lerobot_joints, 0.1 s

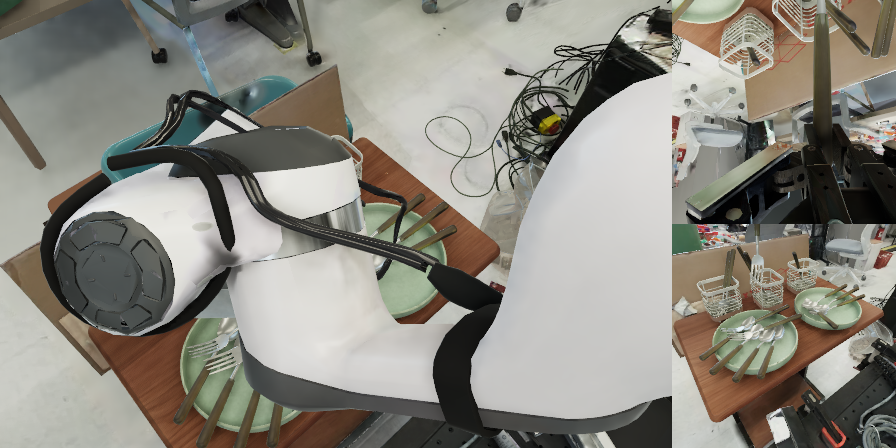R joints 4 -1 15 -126 -62 134 101, 609 94 323, 55 -46 -69, 63 77 -1, 15. Camera 236 252 822, 42 -35 -84, -64 -77 0
{"j1.pos": 4.1, "j2.pos": -0.7, "j3.pos": 15.3, "j4.pos": -126.3, "j5.pos": -61.8, "j6.pos": 134.2, "j7.pos": 100.5, "grip.pos": 17}

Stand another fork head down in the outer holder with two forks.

{"j1.pos": 3.9, "j2.pos": 2.8, "j3.pos": 15.1, "j4.pos": -124.7, "j5.pos": -78.7, "j6.pos": 141.8, "j7.pos": 106.9, "grip.pos": 0}
